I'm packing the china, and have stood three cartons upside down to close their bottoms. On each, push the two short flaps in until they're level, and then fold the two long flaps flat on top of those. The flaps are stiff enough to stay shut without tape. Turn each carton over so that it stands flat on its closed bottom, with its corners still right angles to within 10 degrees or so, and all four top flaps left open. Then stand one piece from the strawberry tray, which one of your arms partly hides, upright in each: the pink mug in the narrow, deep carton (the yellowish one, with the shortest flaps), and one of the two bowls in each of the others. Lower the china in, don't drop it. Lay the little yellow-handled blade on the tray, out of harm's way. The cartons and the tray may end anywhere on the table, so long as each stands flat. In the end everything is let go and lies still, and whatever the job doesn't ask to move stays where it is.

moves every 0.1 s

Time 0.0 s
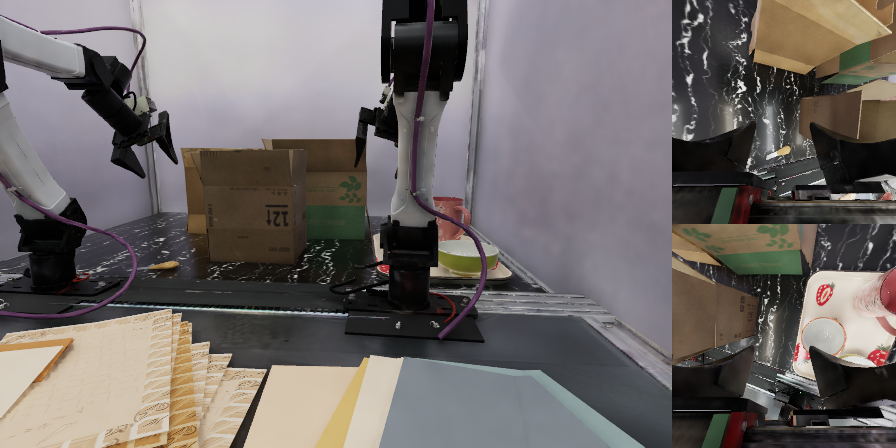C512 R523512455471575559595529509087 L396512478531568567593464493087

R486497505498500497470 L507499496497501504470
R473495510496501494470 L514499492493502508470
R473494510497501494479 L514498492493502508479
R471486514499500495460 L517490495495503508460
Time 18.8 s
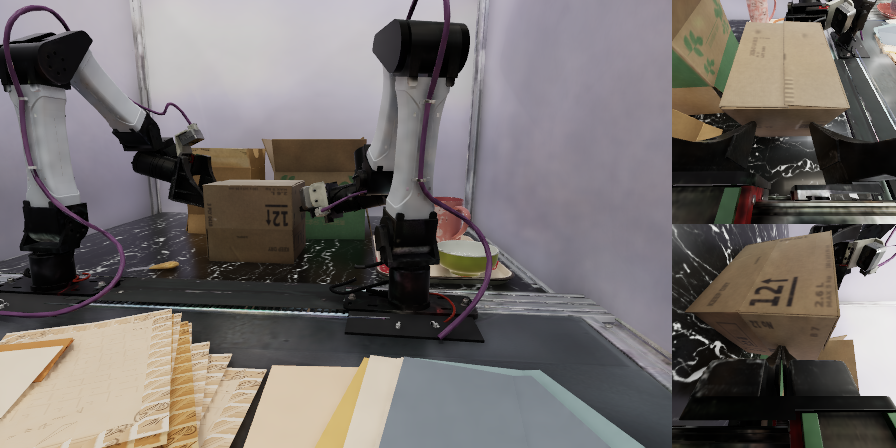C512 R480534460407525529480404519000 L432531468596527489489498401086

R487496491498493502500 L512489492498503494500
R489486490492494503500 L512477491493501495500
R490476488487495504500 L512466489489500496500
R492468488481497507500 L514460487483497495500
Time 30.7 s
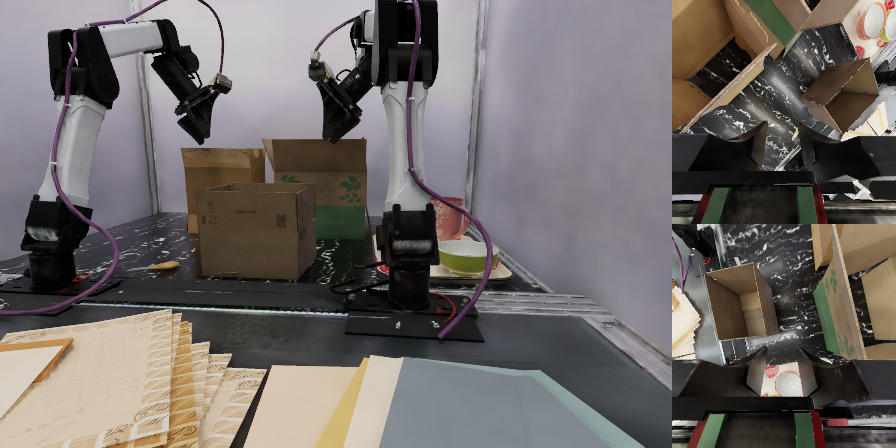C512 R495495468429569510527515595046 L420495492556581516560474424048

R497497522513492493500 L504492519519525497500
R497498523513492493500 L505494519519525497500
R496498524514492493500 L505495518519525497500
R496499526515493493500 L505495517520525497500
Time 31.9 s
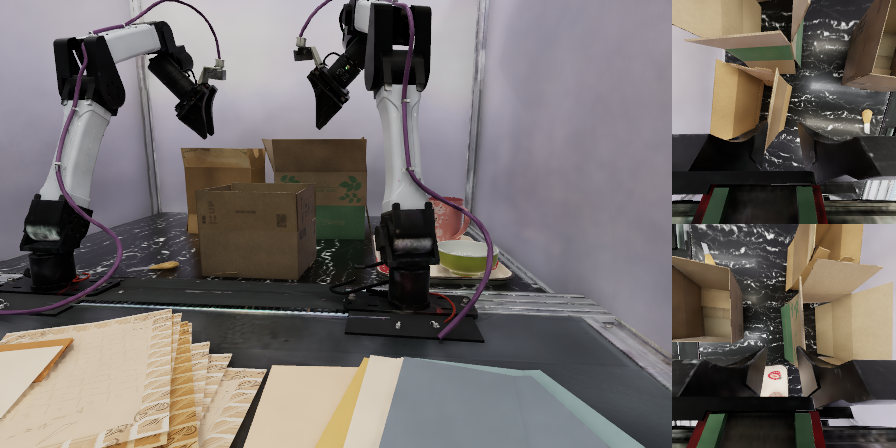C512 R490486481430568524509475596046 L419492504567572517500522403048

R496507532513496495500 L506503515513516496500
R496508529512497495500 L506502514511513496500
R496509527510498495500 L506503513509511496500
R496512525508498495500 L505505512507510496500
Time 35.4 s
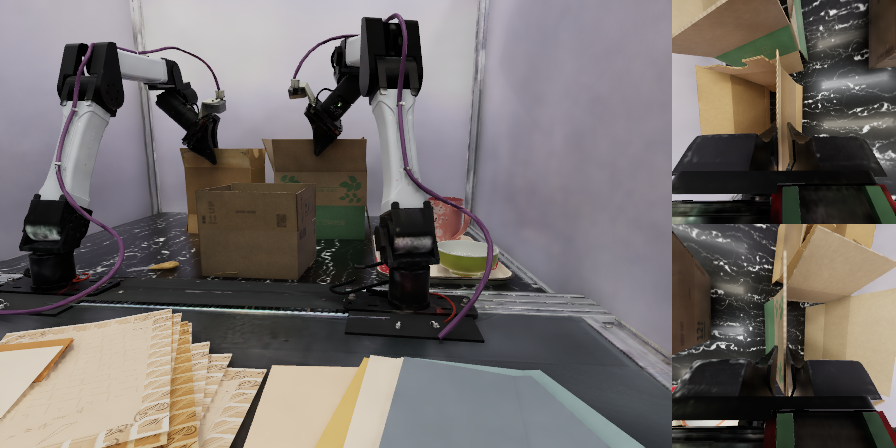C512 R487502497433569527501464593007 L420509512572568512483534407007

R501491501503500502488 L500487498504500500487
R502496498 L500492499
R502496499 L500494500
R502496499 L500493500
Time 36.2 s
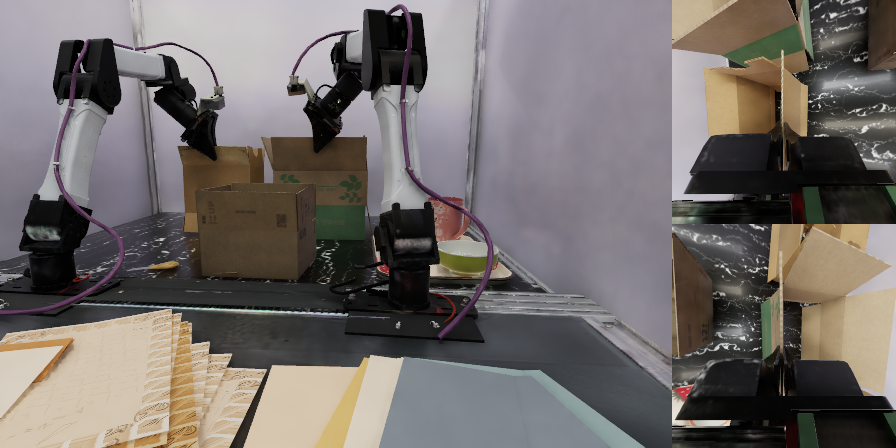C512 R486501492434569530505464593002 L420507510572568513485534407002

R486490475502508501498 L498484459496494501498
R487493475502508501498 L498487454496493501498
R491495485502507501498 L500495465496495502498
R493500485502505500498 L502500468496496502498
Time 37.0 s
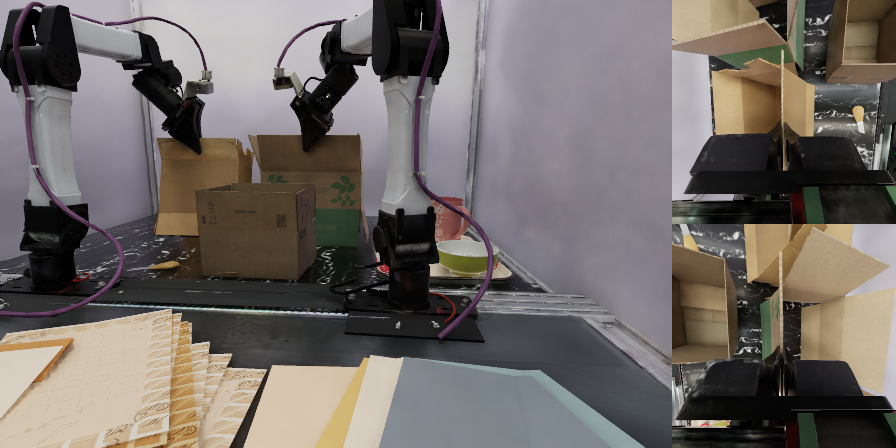C512 R481500477435569531508465593002 L418502485571570512492525403002

R498499508502503500498 L499502467496498502498
R499499508502503500498 L499503468495498502498
R499500508502503500498 L499508474494499502498
R499500507 L500509474495499502498
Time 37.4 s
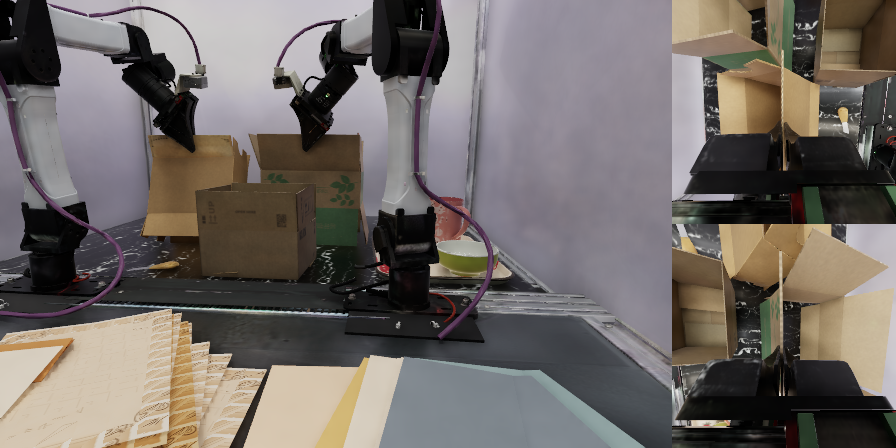C512 R481500477435568532509465593002 L418501477571570512494523403002

R499501505 L500510476495499502498
R500502504 L500511479495500503498
R501502503 L500509482497500502498
R501502502 L499509485497500502498
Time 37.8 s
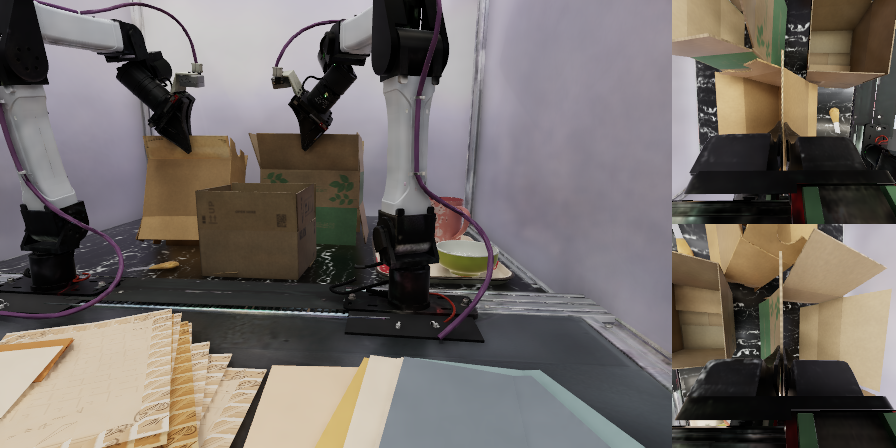C512 R480499478435568534511464592002 L418502470571570511494521402002

R501502502 L499511484496500502498
R501502502 L499509487497500502498
R501502501 L500508489497500502498
R501502501 L500509489497500502498
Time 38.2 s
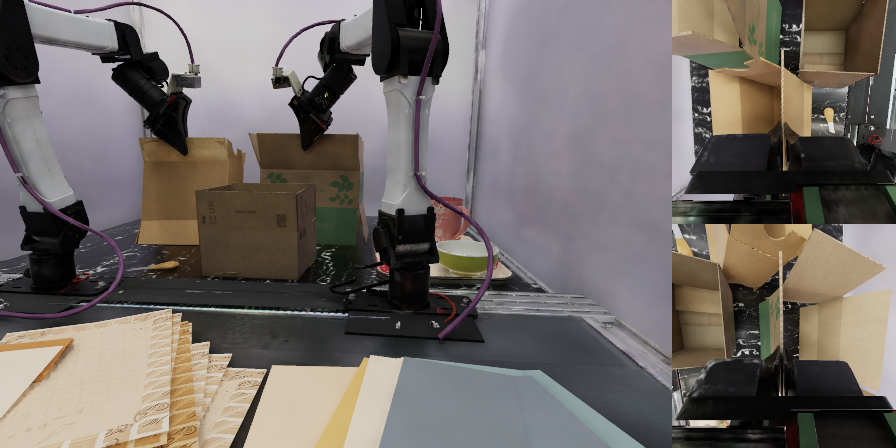C512 R480499478435568534511464592002 L418503466571570510494520402002

R501502501 L500509489497500502498
R501502501 L500509489497500502498
R501502501 L500508491498500502498
R501502501 L500507495498500503498
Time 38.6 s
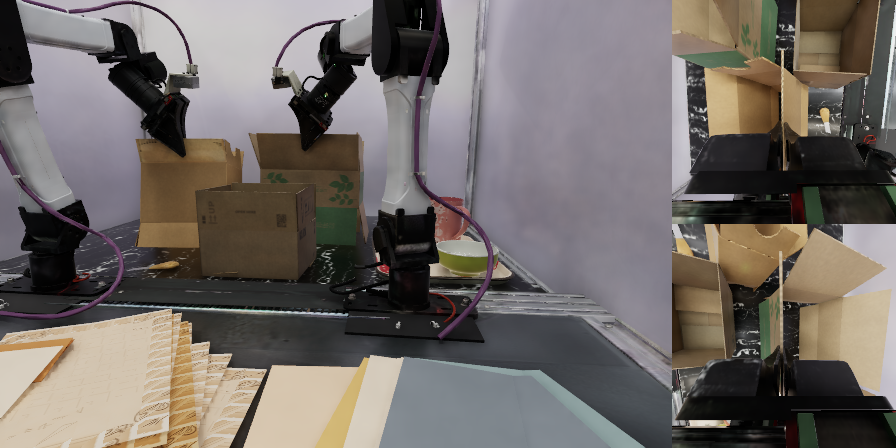C512 R480499478435568534511464592002 L418504464571570510494519402002

R500502501 L500507497498501503498
R500502501500499499524 L501506499498501502524
R500501501500499499524 L500506500498500502524
R500501500500499499521 L500506500498500502521
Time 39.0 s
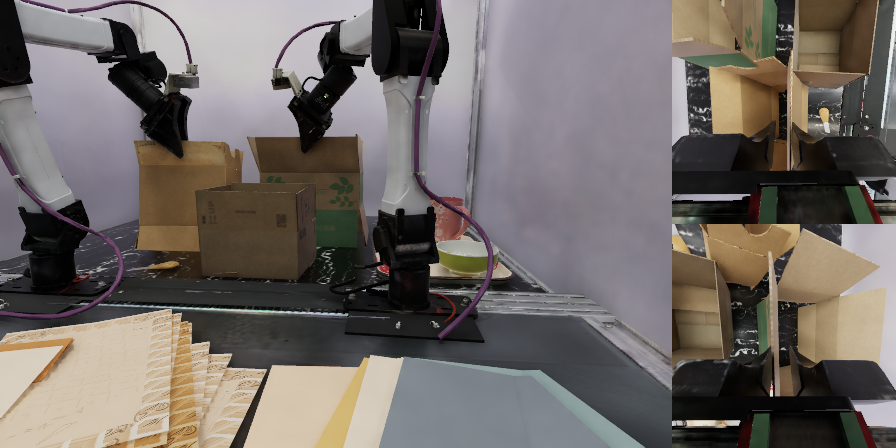C512 R481500479436568535510462592025 L418504463571570509494519402024

R499501498 L500506500
R499501498 L500506500
R500501498 L500506500
L499505500
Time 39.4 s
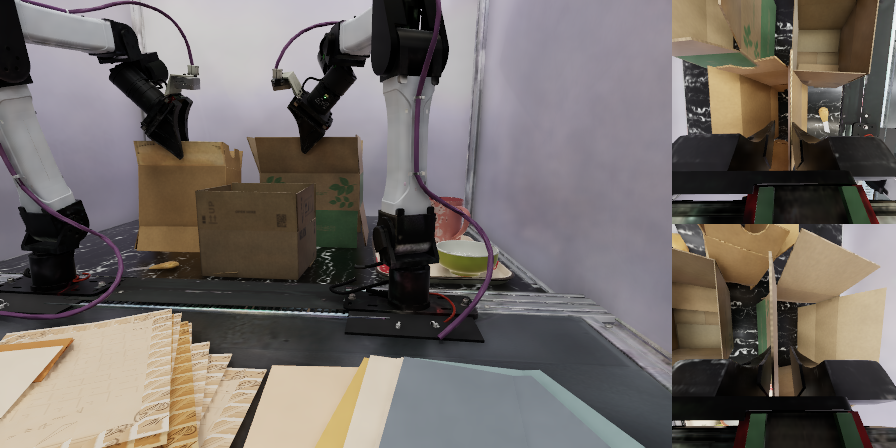C512 R481500479436568535510462592026 L418505463570571509493518402025

R500500498 L499504501
R499499497
R499499497
R499499498
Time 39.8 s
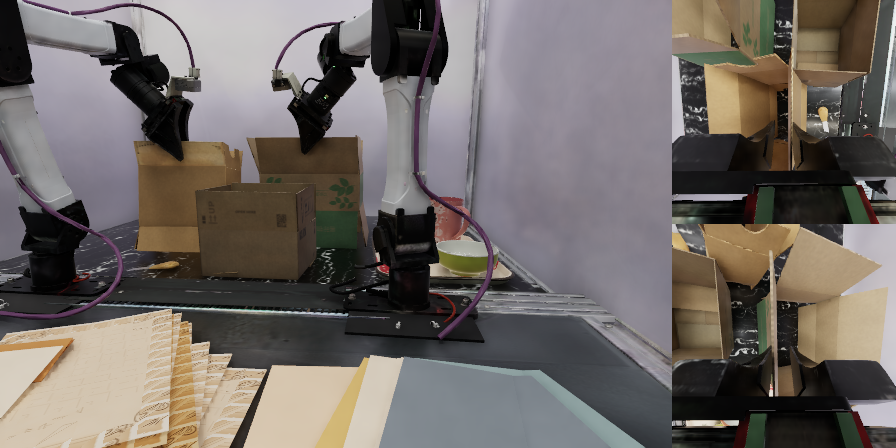C512 R481500479436569535510463592026 L418505463569572508493517402025

R500498498
R500498499
R500497499
R499497499
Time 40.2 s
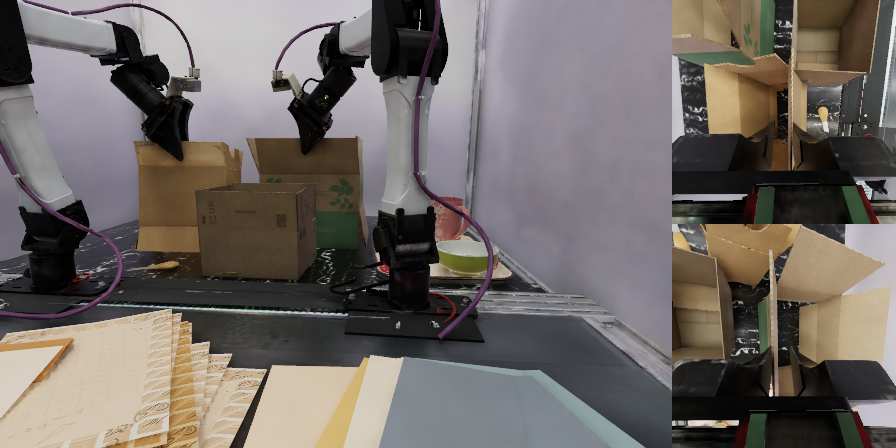C512 R481501478436569534510463593026 L418505463569572508493517402025

R499497499
R499497500
R500497500
R500497500
R499498500
R499498500
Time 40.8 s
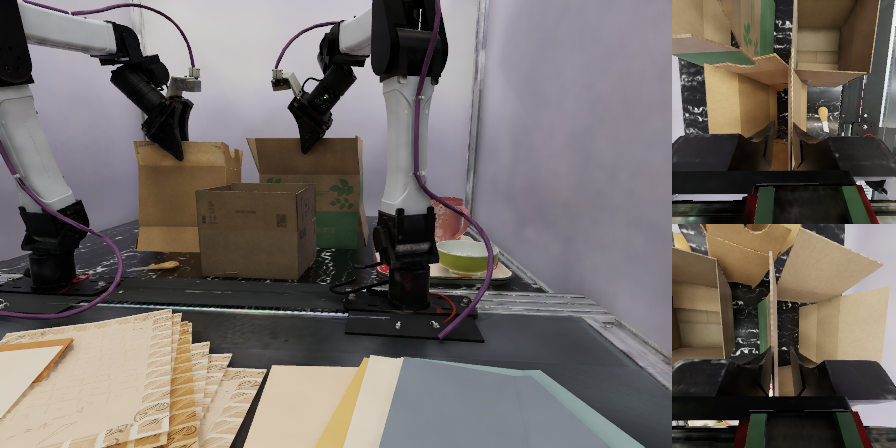C512 R481500478436569534510463593026 L418505463569572508493517402025

hold
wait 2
L495505492498498508510
L489510485496496515510
L486513478494495519517
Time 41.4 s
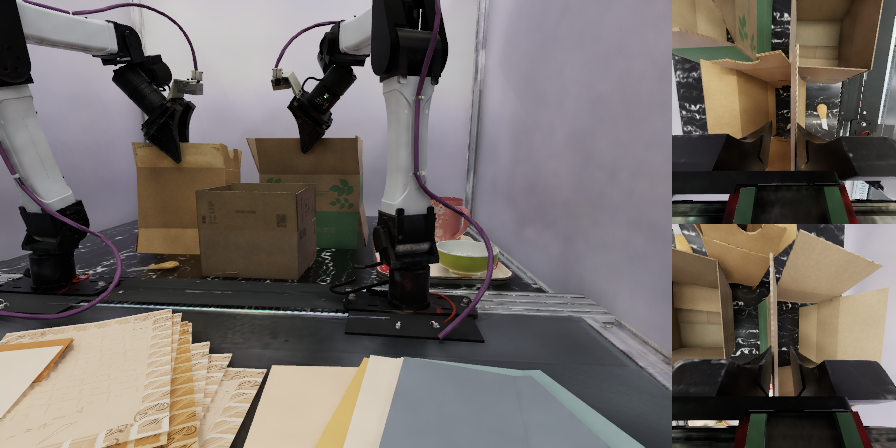C512 R481500478436569534509463593026 L417507462565576507493516401036

L485512475494495520510
L484510475495494520515
L484510477496494520509
L486514484495494522507
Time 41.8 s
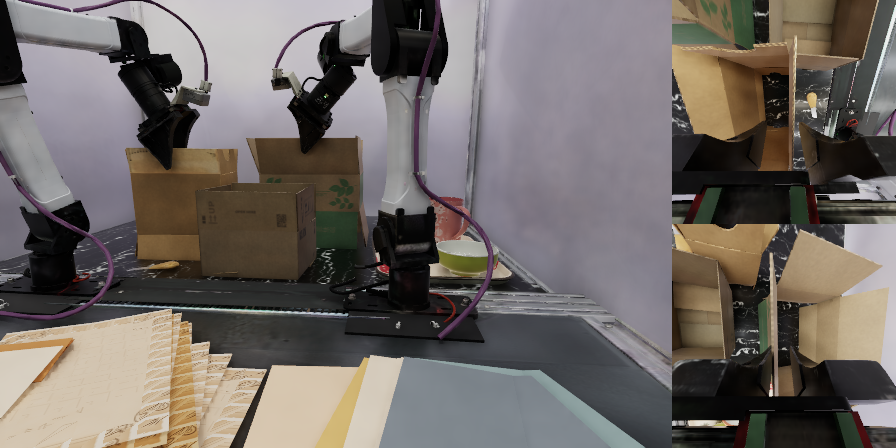C512 R481500478436569534509463593026 L415510455550587504492510401052

L487519491495494524500
L492523495494496523500
L497525497493497522500
L497517498495498516460
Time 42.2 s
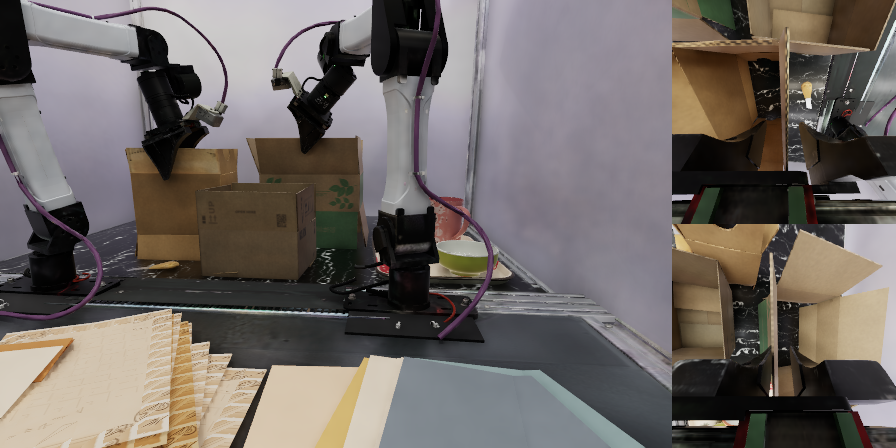C512 R481500478436569534509463593026 L415517453532595499491502400047

L495508498497497510460
L493501498499497505460
L494498498500497503484
L495497498500498503492
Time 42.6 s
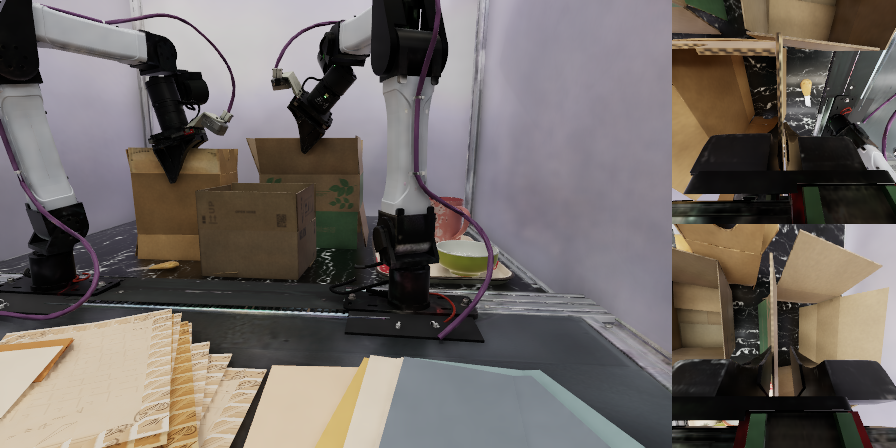C512 R481500478436569534509463593026 L415519453527596498492500400002

L495497498500498502500
L496497498
L497497499
L495490499500500502498
